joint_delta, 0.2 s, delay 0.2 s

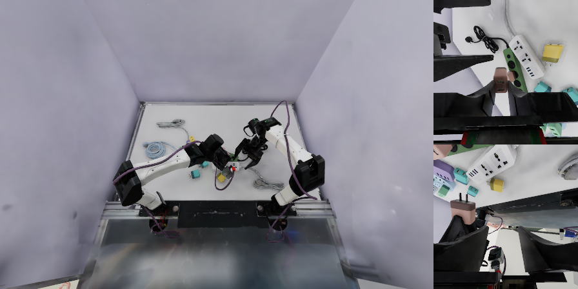R joints 23 90 79 -79 -25 58, 190 -115 180, -18 38 -91, -59 -78 -21, 63. L joints -56 85 67 -30 11 82, 233 -33 174, 21 -64 -74, -54 55 -63, 26. Camera -167 11 944, 52 -1 -86, -1 -100 0

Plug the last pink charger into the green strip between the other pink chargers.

R501463494503573291501 L612674774214584459474
